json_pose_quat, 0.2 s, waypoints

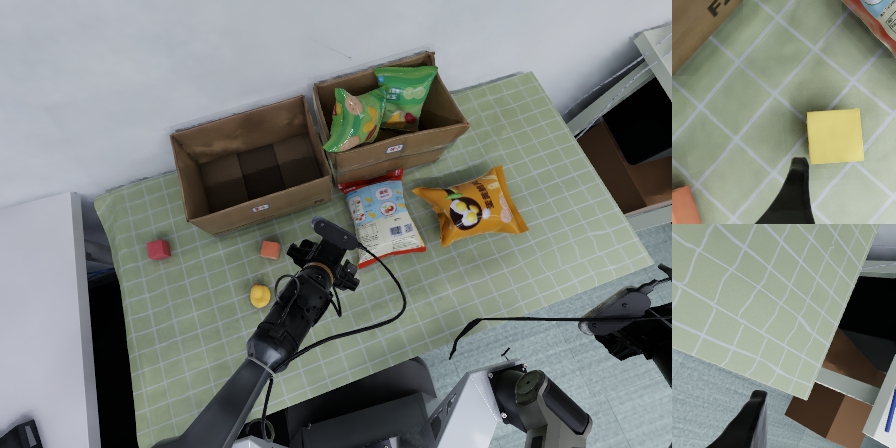R 139 -455 254, 49 -50 -71, 45 -56 70, 99. L 344 -13 105, 37 -24 -90, -69 -72 -9, 67. Camera 236 3 763, 25 -7 -97, -26 -97 0
{"right": {"position": [0.139, -0.455, 0.254], "rotation": [0.345, 0.870, 0.317, 0.154], "gripper": 0.099}, "left": {"position": [0.344, -0.013, 0.105], "rotation": [0.044, 0.901, -0.370, 0.222], "gripper": 0.067}}

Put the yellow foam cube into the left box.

{"right": {"gripper": 0.100}, "left": {"position": [0.349, -0.007, 0.100], "rotation": [0.067, 0.912, -0.340, 0.221], "gripper": 0.066}}
